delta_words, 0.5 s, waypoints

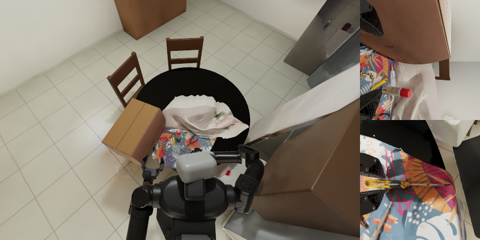R 130 1323 364, 7 96 27, -97 0 24, 20. L -177 1140 310, 12 25 96, 99 1 -13, 92. Camera 1340, 0 89 46, 100 0 0

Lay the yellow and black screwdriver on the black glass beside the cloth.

R up 56 away 1 tipaway 0 close 16
